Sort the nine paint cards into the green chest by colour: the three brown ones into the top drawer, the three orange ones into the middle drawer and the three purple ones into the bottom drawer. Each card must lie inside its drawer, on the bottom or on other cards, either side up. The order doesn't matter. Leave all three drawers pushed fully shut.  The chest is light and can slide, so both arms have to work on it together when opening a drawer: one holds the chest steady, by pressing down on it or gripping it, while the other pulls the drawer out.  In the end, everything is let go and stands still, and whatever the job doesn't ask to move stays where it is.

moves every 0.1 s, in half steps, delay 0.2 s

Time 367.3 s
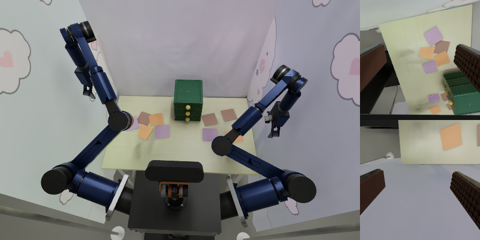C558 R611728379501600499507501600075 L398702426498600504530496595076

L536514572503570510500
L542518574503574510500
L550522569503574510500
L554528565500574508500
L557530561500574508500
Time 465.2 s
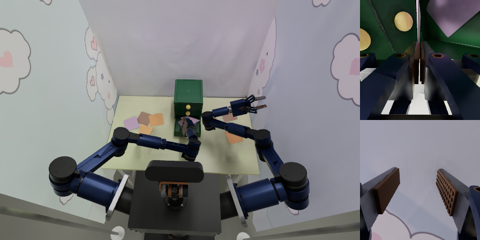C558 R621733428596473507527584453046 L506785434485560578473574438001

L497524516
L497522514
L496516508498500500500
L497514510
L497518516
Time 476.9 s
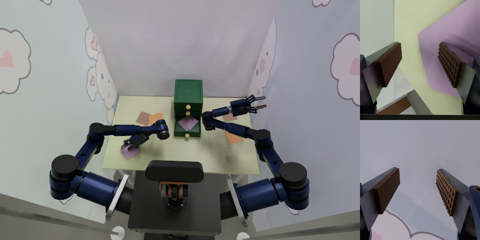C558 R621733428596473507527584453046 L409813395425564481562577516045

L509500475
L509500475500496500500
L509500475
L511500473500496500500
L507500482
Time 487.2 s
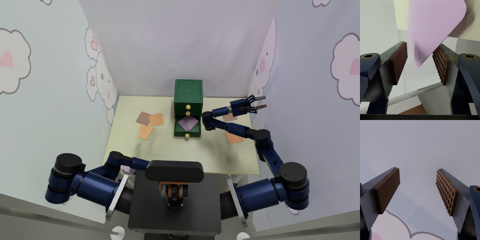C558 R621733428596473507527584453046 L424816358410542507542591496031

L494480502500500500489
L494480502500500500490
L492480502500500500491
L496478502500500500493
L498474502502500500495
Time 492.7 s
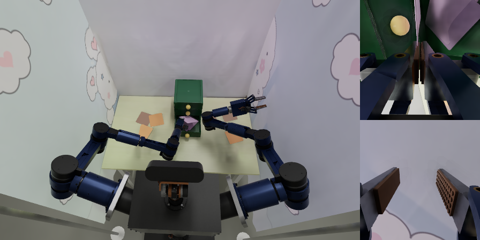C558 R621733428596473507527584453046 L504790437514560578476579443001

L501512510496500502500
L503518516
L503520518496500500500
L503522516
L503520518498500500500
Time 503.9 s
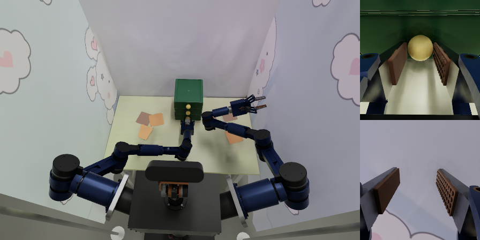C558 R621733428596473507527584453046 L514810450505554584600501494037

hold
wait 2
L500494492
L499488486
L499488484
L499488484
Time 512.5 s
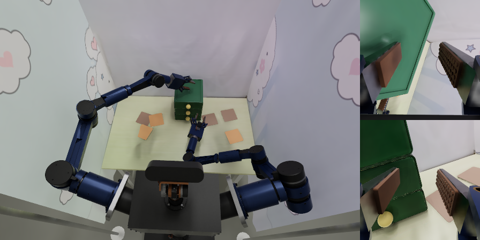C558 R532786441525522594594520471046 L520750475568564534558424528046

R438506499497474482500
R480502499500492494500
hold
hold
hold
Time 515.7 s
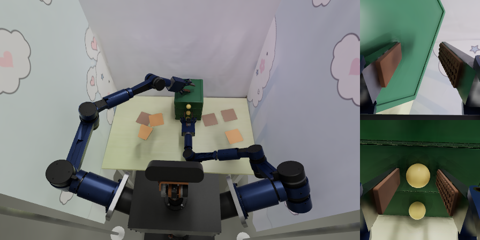C558 R514790450504523597600500496046 L520757476569564535557423528046

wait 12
R500500504500500500492
R502500506500500500492
R502498504500502500484
R500498500500500500484
R498500500500500500488 L500504498
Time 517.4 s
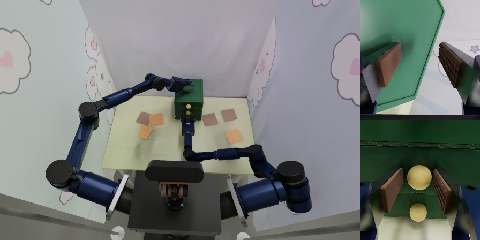C558 R514790450504523597600500496036 L520757476569564535557423528046

R500502500500500500492
R500500500500500500492
R502500500500500500492
R497500488
R499500476
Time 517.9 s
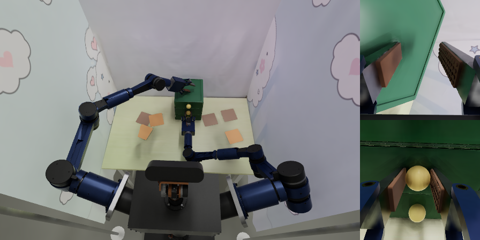C558 R515790451505523597600500495030 L520757476569564535557423528046

R498500472
R498502472
R498500472
R498500472
R497502482
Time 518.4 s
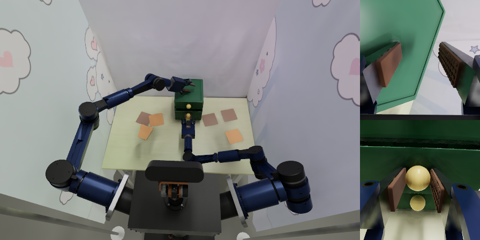C558 R514790444504523597600500495030 L520757476569564535557423528045

R497502482
R499500476 L500502498
R498500472 L498502496
R498500472 L498502496
R498500472
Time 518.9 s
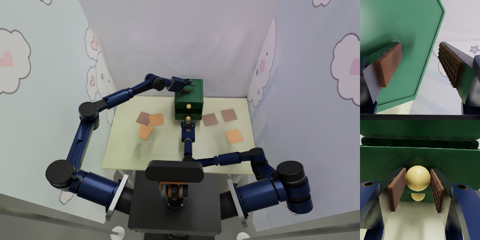C558 R514790439504523597600500495030 L520757476569564535557423528045

R498500472
R499500482
R499502482 L500502498
R499500476 L500502496
R496500472 L498504496
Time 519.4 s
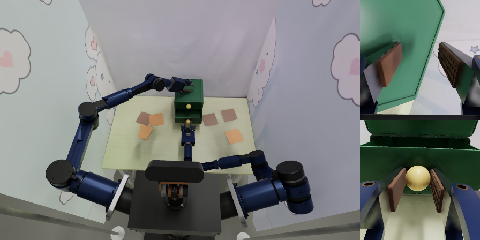C558 R514790432504523597600500495030 L520757476569564535557423528045

R496500472 L498504498
R498500472 L500502498
R498502472
R499502482
R499500482 L498502496
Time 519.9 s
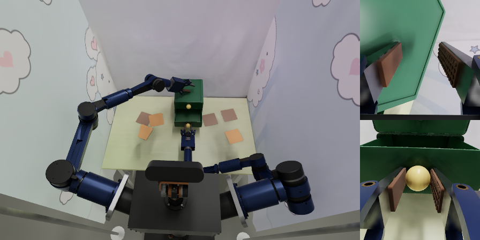C558 R513790425504523597600500495030 L520757475569564535557423528044

R499500476 L498502496
R498500472
R498500472 L500502498
R497500474 L500502496
R497500478 L500502494
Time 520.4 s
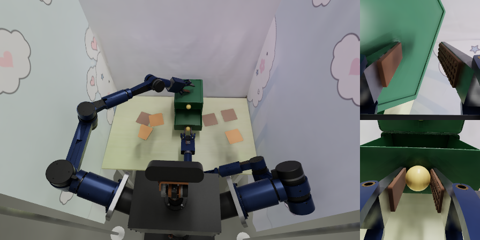C558 R513790419504523597600500495030 L520757475569564535557423528044

R499500480 L498502494
R499500488500500500516 L498502496
R500502498500500500516 L500502496
R500498492500500500512 L500498496
R499494482 L500492498
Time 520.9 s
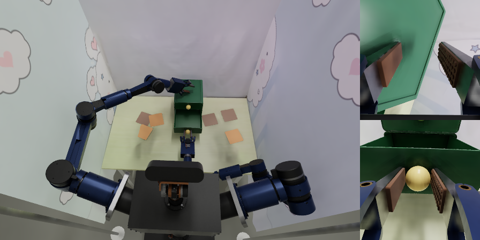C558 R512790414504523597600501495037 L519757474568564535557423528044

R499494484 L500486500498500500508
R499496488 L500480500498500500508
R499496488 L500480500500500500506
R499498490 L500486500
R500498492 L500486502500500500494
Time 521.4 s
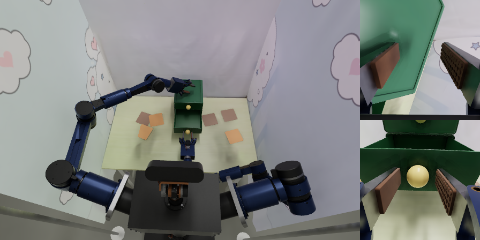C558 R512789411505523597600501495044 L520755472568565534558424529051

R500496492 L500486502500500500494
R500498492 L500486500500500500495
R500498494 L500488500
R500498494 L500490500
R500498494 L500490500
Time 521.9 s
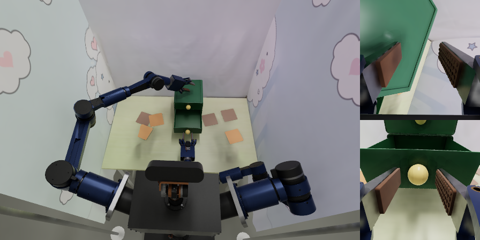C558 R512788409504523597600501495044 L520751473568565534558424529046

L500494500
R500496498500500500509
R500494498500500500509
R500494498500500500506
R500494498
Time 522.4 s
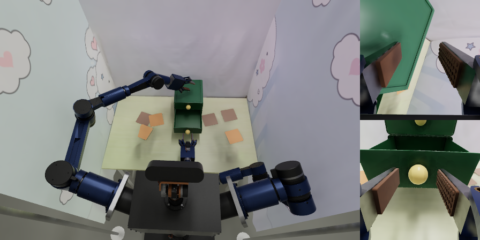C558 R512787407504523597600501495049 L520749473568565534558424529046

R500494498
R500494498
R500496500
R500496500
R500494498
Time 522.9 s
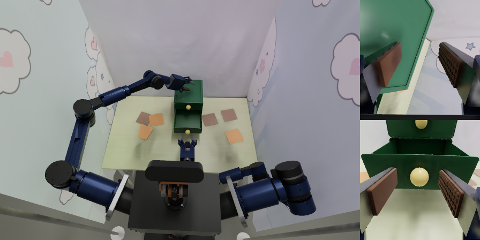C558 R512786407504523597600501495051 L520749473568565534558424529046

R500496498
R500496498500500500494
R500494498500500498494
R500496498500500500495
R500496500
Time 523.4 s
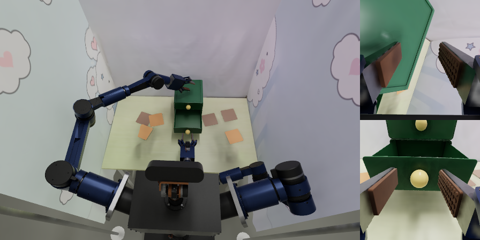C558 R512784406504523597600501495048 L520749473568565534558424529046

R500496500
hold
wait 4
R500494504502500502500
R503480520505504510500
R504462540509508522500
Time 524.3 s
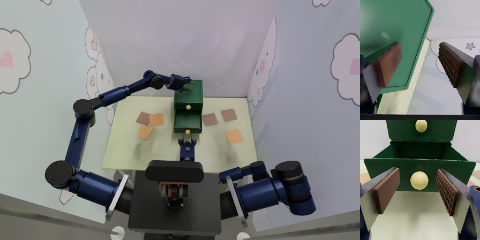C558 R512784406504523597600501495046 L520749473568565534558424529046

R503444556514510529500
R506426568518510535500
R506412574520510541500
R506402574521512545500
R506396570523510545500
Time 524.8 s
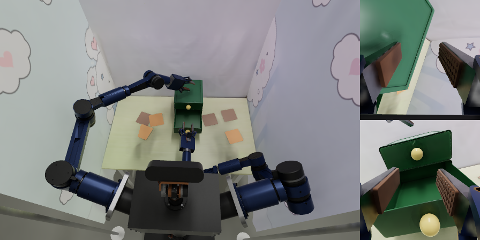C558 R513769420508513599595529489046 L520749473568565534558424529046

R506392564522508543500
R507398554520508539500
R504410542518506535500
R502432530513502525500
R501458518509500514500
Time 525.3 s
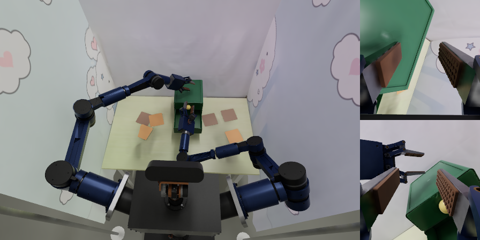C558 R515743436514499599573567490046 L520749473568565534558424529046

R500484506504500506500
hold
hold
hold
hold
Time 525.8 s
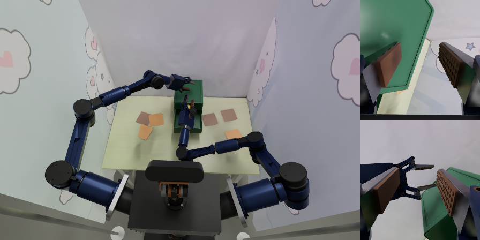C558 R515735440515495599567574494046 L520749473568565534558424529046

R504506504498502502500
R519520511494506506500
R537538522491510511500
R554556531489516517500
R572570534485522523500
R588582531483528527500
R602588528486534531500
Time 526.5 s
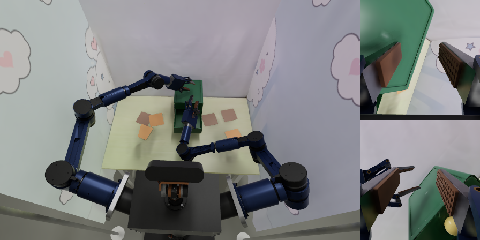C558 R525746445525505597556581481046 L520749473568565534558424529046

R613596520486540535500
R623598509488546537500
R624594495490550537500
R625592481492554537500
R620588467496558534500
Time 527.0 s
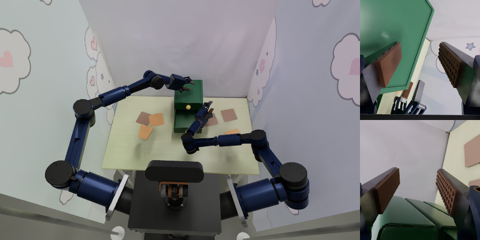C558 R555772450553531579513589456046 L520749473568565534558424529046

R612580458500560532500
R597572448502560530500
R585562443504558528500
R569554442505556524500
R557544447505552518500
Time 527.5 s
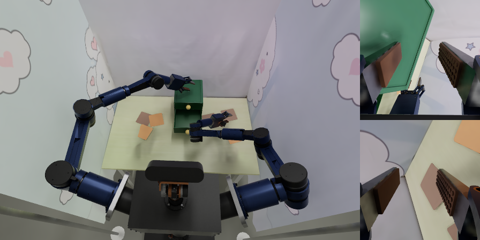C558 R585795438574554541459584463046 L520749473568565534558424529046

R543536450505544514500
R530526458505536510500
R518518471502526508500
R509510483502514504500
R504502494
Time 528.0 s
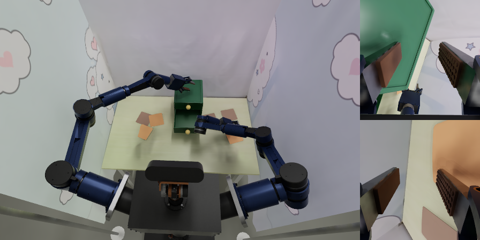C558 R598805425576564511437577490046 L520749473568565534558424529046

hold
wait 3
R500512498500510500500
R502524498500520500500
R498520496500516500500
R496516496
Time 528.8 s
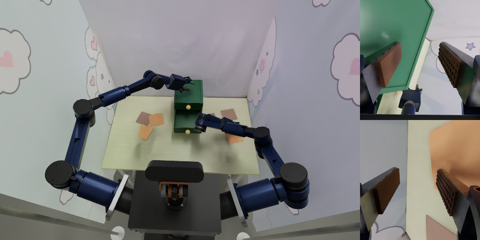C558 R600807424577564504436577498046 L520749473568565534558424529046

R498516498
R500514498
R500512500
R498510500
R498506500
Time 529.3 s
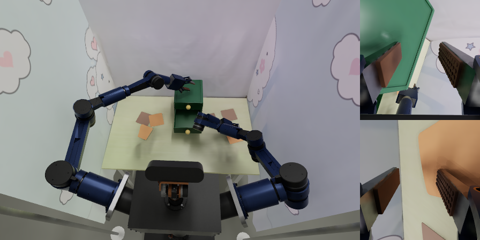C558 R599812423576565500436576501046 L520749473568565534558424529046

R497502488
R495502476
R499502486
R497502484
R493500476
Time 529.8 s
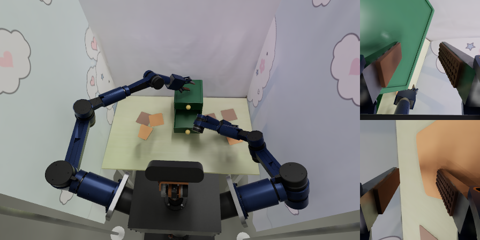C558 R598812421577564501436577501046 L520749473568565534558424529046

R495500484
R497500484
R495500476
R495502474498502500500
R495502474
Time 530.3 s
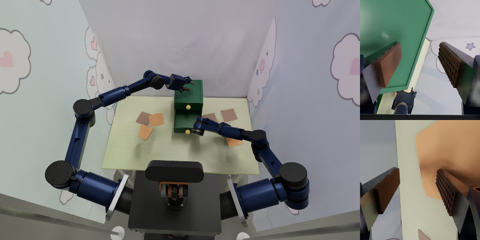C558 R597812416577564500436577501046 L520749473568565534558424529046

R495500484
R495500482500502500500
R495500474500504500500
R493502474500504502500
R493502474500504500500
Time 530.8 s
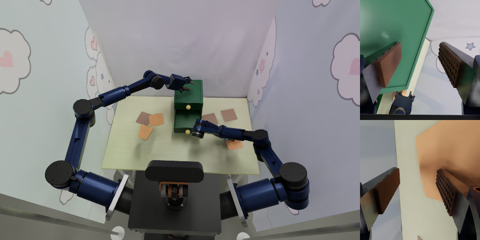C558 R596812410577564498436577502046 L520749473568565534558424529046

R497500482
R495500482500504500500
R493500476500506502500
R493500474500506502500
R495500474500506500500
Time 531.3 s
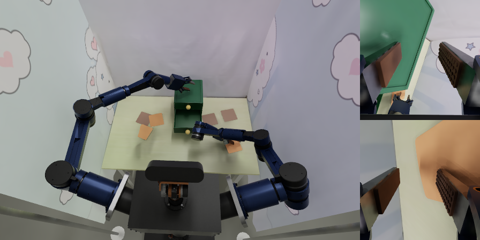C558 R594812404576564495436577506045 L520749473568565534558424529046

R495500482
R495502482498504500500
R495502476500506500500
R493500474500506500500
R492500472498506500500
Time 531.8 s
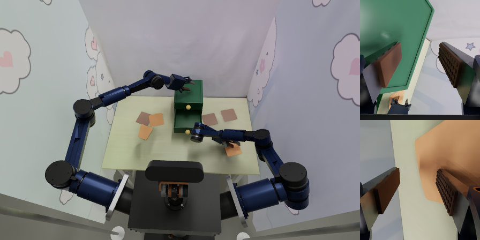C558 R593812398576564491436576509045 L520749473568565534558424529046

R497500482
R495500482500504500500
R493500476500506500500
R493500474500506500500
R493500474500506500500
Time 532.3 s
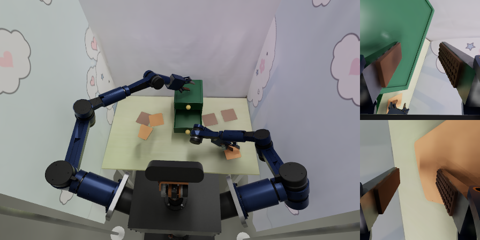C558 R591812391575564487437576512045 L520749473568565534558424529046

R495502482
R495500482500504500500
R495500474500506500500
R495502474500506500500
R493500474500506500500
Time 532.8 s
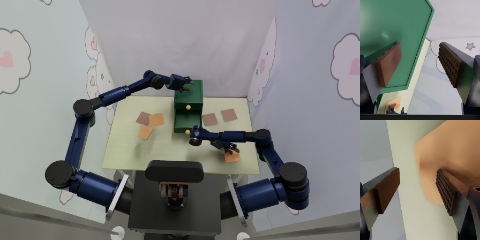C558 R589812385575564484437577515045 L520749473568565534558424529046

R495500482
R495500482498504500500
R493500474
R493500474500504500500
R495500474500506502500
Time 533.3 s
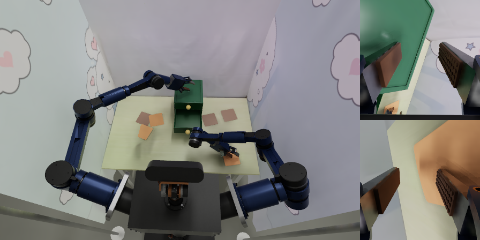C558 R588812379574564480438577518045 L520749473568565534558424529046

R497500482
R495500484
R493502478
R495500478
R495500480
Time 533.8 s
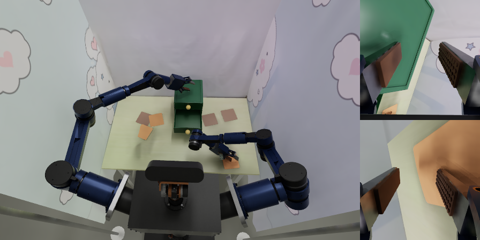C558 R586812373573565478438576520045 L520749473568565534558424529046

R495502482
R497500488
R497500488
R497500486500498500500
R497500488500496500500
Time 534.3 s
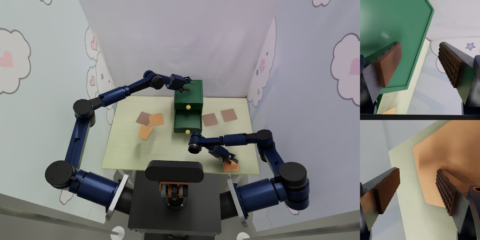C558 R585813369573565478438576520045 L520749473568565534558424529046

R497502488
R497500488
R497500490500498500500
R498500492
R498500492
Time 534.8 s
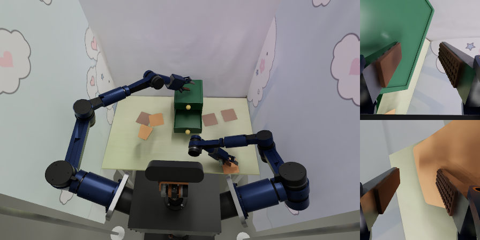C558 R584812366573565479438576519045 L520749473568565534558424529046

R498500494500498500500
R498500494
R498502494
R500502496
R500500494
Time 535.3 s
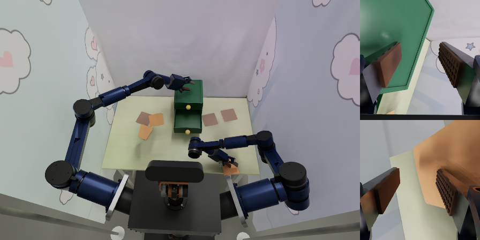C558 R584812364574565480438576518045 L520749473568565534558424529046

R500500494500498500500
R498500496
R498500496
R500500494
R500500494
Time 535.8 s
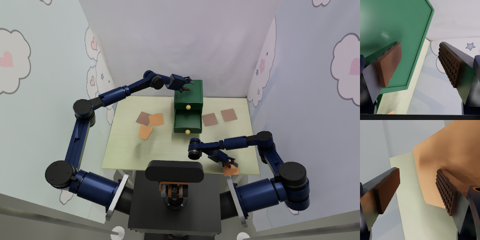C558 R583813363574565481438576518045 L520749473568565534558424529046

R498500496
R498500496500498500500
R500500496
hold
hold
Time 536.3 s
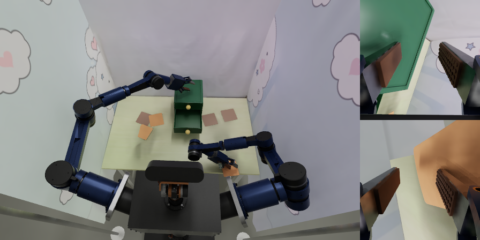C558 R583812361574565481438576517045 L520749473568565534558424529046

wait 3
R497500490500498500500
R495500482
R495502484498496500500
R497502490
R500500494
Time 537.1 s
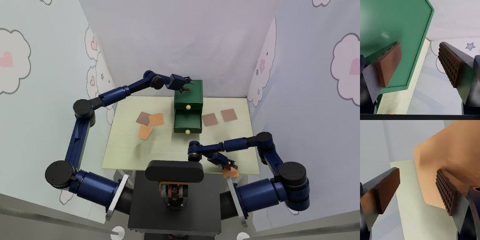C558 R582812359574565482437576516045 L520749473568565534558424529046

hold
R500496500
R498494500
R498484500
R500474500
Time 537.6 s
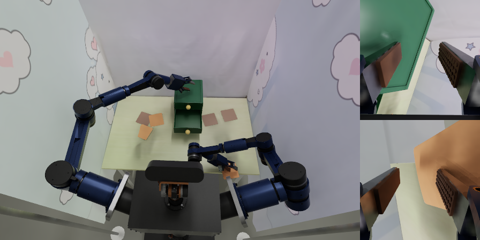C558 R582812358574565483437576515045 L520749473568565534558424529046

R500472502
R500472502
R500480502
R500492502
hold
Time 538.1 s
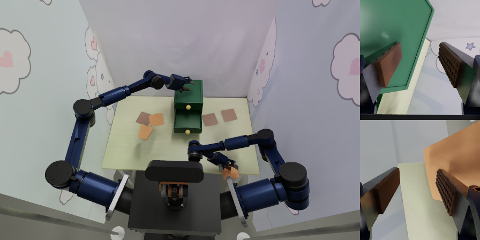C558 R582806357574565483437576515045 L520749473568565534558424529046

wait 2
R496502500
R488508505500496496500
R476514505500492492500
R464520500499490490500
R456518494499488486500
R451514487497486484500
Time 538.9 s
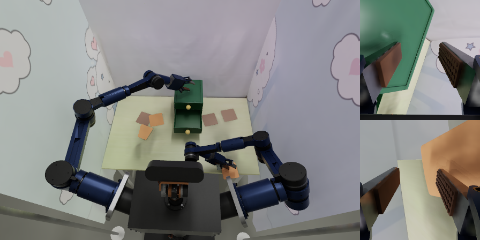C558 R578807359577562486440579513045 L520749473568565534558424529046

R449508479497486484500
R450500471497488484500
R456492464497490486500
R462488466497492488500
R470488474497492490500
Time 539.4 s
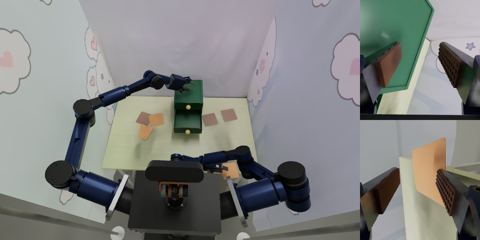C558 R567809355587549494452587505045 L520749473568565534558424529046

R483492481498496494500
R493498490
hold
hold
hold
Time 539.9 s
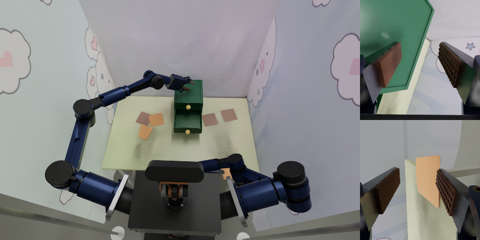C558 R561807350590543497457590502045 L520749473568565534558424529046

hold
R500512500
R502524500
R502526498
R502526498
R502526498
R502526498
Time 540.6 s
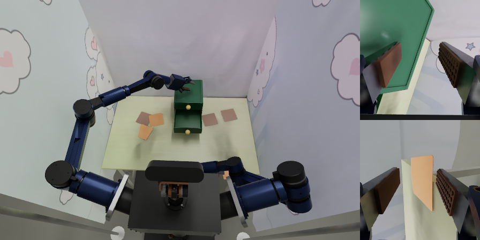C558 R562811350590543497457590502045 L520749473568565534558424529046

R502528498
R500516496
R508508496
R518514499
R524510501
